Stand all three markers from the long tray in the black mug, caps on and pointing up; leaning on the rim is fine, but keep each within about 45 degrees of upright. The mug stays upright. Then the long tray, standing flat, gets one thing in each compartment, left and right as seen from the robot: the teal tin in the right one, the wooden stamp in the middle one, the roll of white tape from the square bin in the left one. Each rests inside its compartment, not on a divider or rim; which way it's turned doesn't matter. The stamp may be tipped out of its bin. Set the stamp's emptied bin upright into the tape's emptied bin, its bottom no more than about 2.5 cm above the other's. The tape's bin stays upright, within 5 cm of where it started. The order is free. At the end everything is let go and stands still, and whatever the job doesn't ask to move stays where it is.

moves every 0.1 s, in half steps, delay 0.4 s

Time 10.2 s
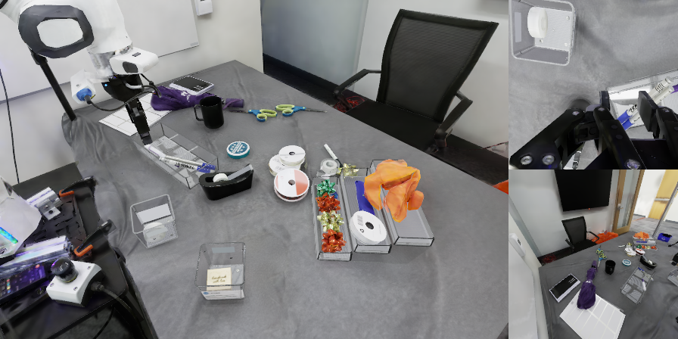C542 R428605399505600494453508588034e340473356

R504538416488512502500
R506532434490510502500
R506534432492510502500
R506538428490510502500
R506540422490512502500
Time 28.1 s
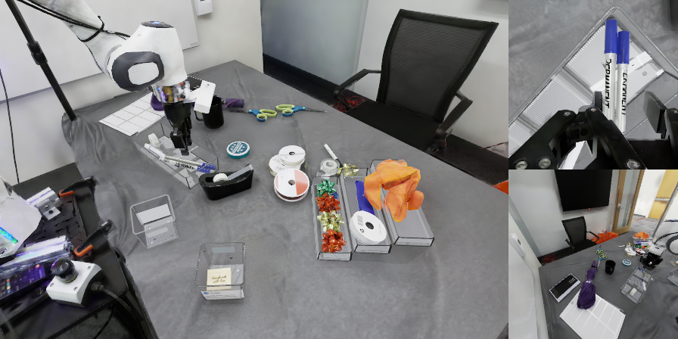C542 R444633425497600500498500400046e381483376

hold
hold
hold
R500516498
R502532500
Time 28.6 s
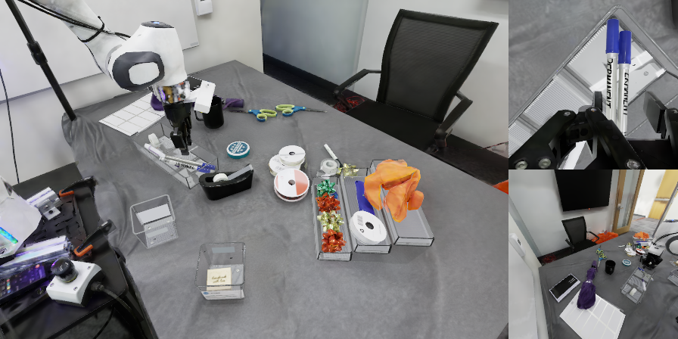C542 R444633426497600500498500400046e381484377

R500546500
R502556502
R502558504
R504554506
R506540506
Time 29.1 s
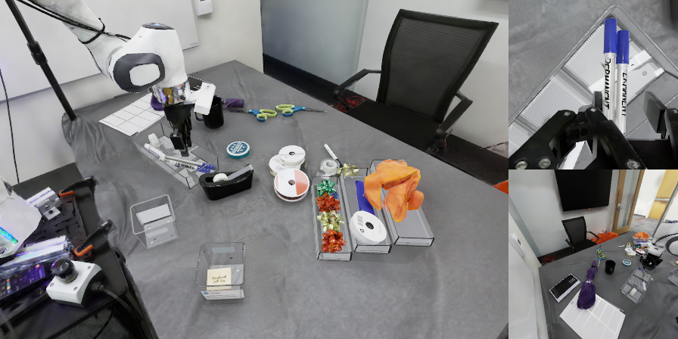C542 R443634425497600499497499400046e382484377

R506532508
R506526508
R506524506
R504518506
R504518506
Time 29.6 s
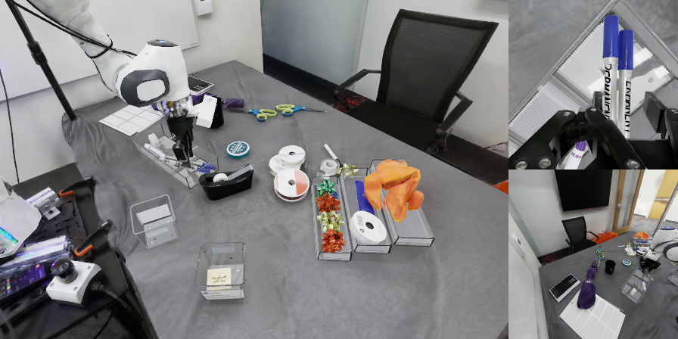C542 R443643424496600498497498400046e388489380

R502518504
R502518504
R502516504
R502514504
R502510506
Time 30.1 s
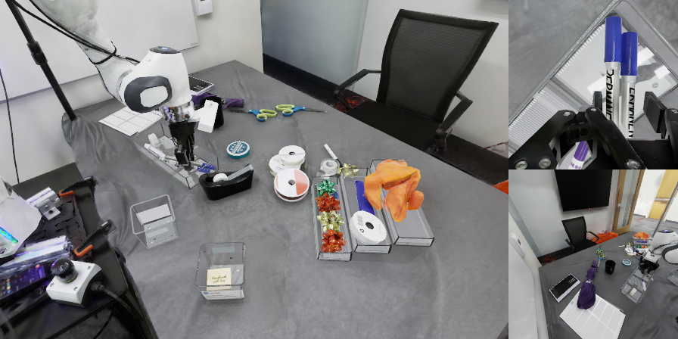C542 R443647424496600498497498400046e391491381

R504506506
R504504506
R504502506
R504500506
R504500506
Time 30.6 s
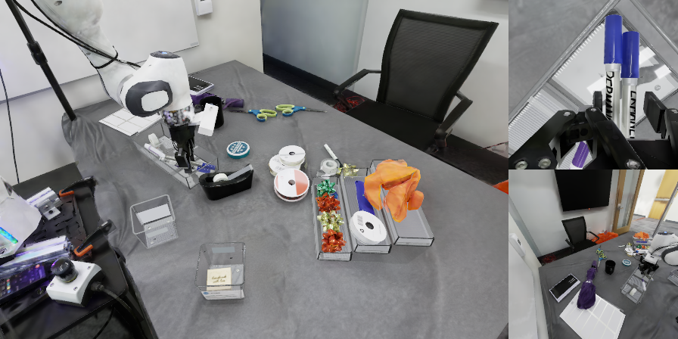C542 R443650424496600498497498400046e392492382

R502500504
hold
hold
hold
hold
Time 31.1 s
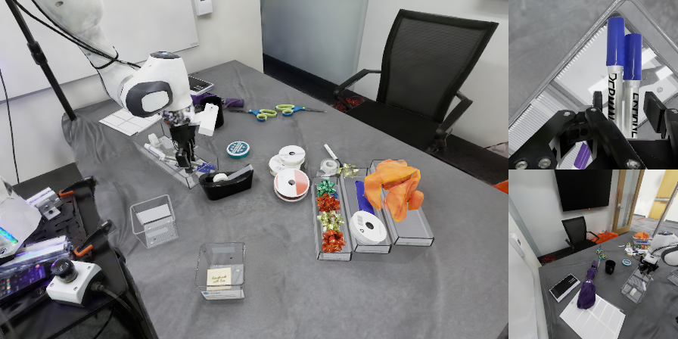C542 R443650425497600499497499400046e392493382

hold
R498500498500498500460
R498500498500498500460
R498500498500498500460
R498500498502500500467
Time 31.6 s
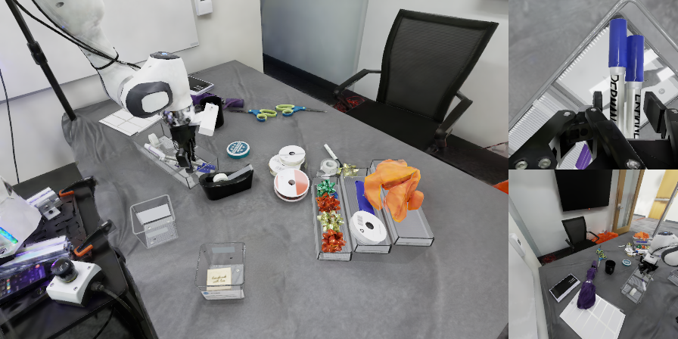C542 R443650425497600500497500400046e392493382

R498500498502500502471
R498500498500500502472
R498500498500500502472
hold
hold
